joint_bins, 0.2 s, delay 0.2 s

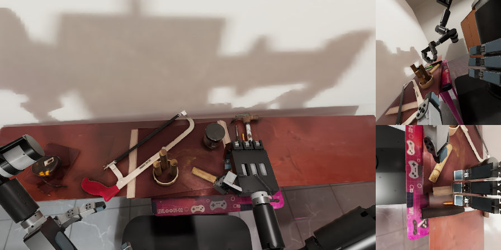R joints 132 -75 -40 80 -25 -107 -46, 407 -104 69, -12 11 -99, -80 58 17, 44, tips -111 -64 132, -111 -114 135, -86 -133 134, -63 -151 126. L joints 1 75 -86 91 -43 57 -94, 267 244 87, 67 -73 -14, -71 -69 15, 109, tips -110 45 143, -155 169 134, -129 188 131, -104 208 123. Torso joints 10. Base. Camera 220 57 734, 49 -5 -87, -1 -100 6

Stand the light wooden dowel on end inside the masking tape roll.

129 130 122 127 121 130 126 96 128 128 128 128 128 128 128 128 128 128 128 128 128 128 128 128 128 128 128 243 128 128 128 128 128 128 128 128 128 128 128 128 128 128 128 128
